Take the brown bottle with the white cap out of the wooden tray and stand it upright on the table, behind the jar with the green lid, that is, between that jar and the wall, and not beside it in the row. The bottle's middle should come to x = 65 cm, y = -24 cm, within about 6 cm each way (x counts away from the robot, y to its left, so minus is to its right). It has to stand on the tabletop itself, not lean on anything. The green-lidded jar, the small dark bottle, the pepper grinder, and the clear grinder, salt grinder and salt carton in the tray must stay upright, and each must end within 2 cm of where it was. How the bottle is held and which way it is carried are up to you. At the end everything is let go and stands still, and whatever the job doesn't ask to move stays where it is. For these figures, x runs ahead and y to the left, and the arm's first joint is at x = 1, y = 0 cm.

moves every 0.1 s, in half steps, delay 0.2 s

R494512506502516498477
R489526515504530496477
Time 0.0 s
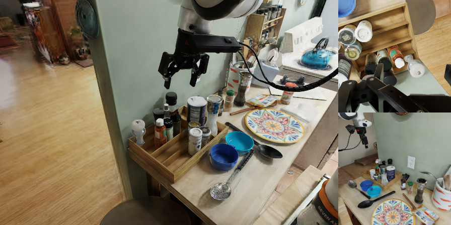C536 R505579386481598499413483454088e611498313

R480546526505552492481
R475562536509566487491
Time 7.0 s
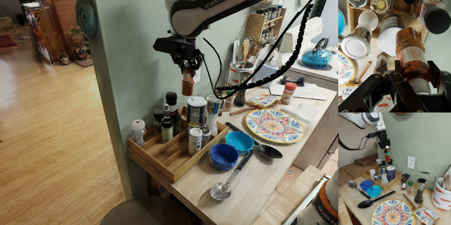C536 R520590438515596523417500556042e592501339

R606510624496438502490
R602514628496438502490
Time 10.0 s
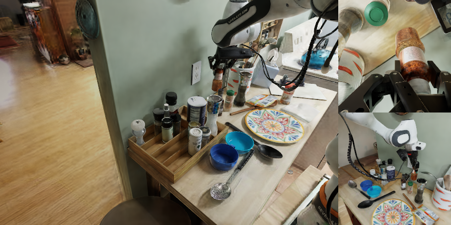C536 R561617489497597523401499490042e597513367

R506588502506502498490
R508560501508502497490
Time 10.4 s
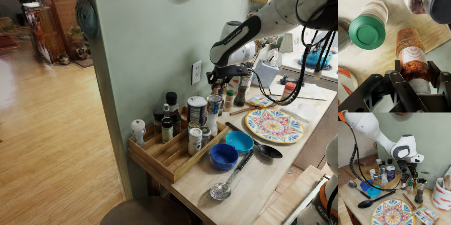C536 R561636488495597523401498490042e595519374

R508508499508502495490
R508506497506502496490
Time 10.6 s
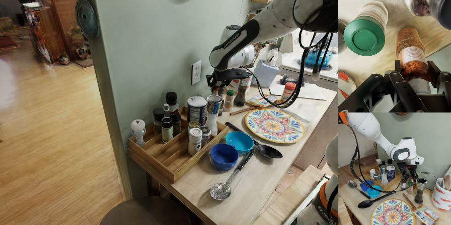C536 R561639489495597523401497490042e595520375

R508506497506502496490
R508506497506502496490
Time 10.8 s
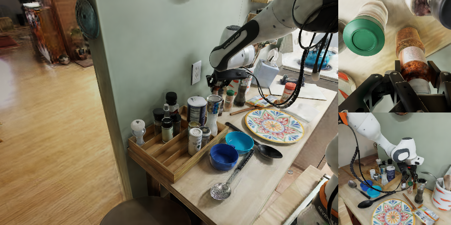C536 R561639489495597523401497490042e595520375

R508506497506502496490
R508506497506502496490
R506506496506504496490
R504506494
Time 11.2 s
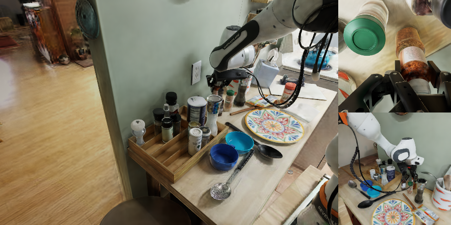C536 R561639489496597524401498490042e595520375

R503504492
R505504492
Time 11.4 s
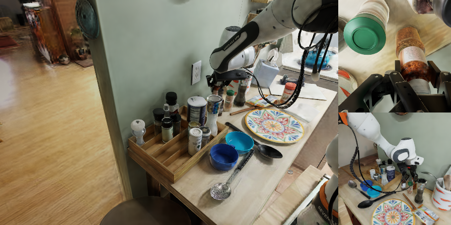C536 R561639490497597526400499490042e594520375

R505504492
R505504492
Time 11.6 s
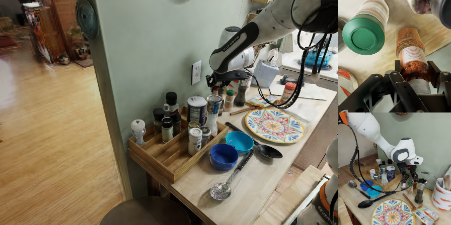C536 R561639490497596526400500491042e594520375

R506504494
R506504494498500500518
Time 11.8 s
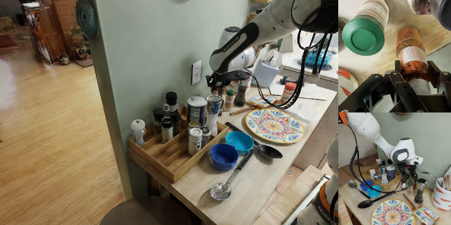C536 R561639490497596527400499491042e594520375

R506504494498500500518
R506504494498500500518
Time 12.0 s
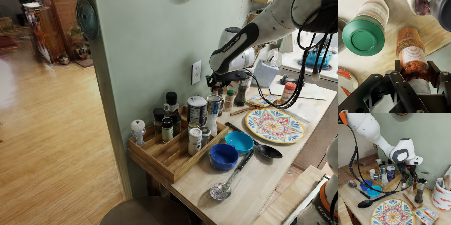C536 R561639489497596527400499491042e594520375

R502498498498498500512
R494490506
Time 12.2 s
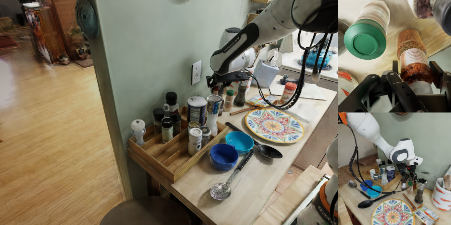C536 R562640488498597526400500492053e594520375

R491486509
R491486509
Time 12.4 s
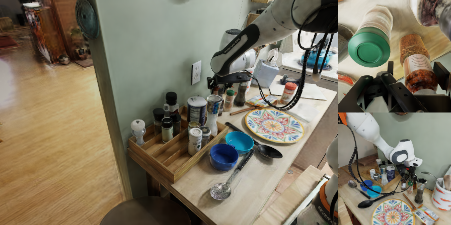C536 R563641487498597525400500492060e594519375

R491488509
R492492507
